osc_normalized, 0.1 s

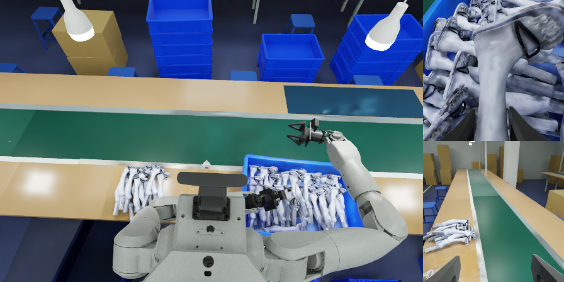R 596 -370 504, 21 98 -1, 98 -21 0, 61. L 340 -338 248, 32 -72 -61, -95 -27 -18, 29. Camera -98 -6 1460, 54 2 -84, 4 -100 0

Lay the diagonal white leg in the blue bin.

[0.004, 0.008, -0.003, -0.003, 0.000, 0.007, -0.39, -0.102, -0.121, -0.075, -0.020, -0.029, -0.035, 1.00]
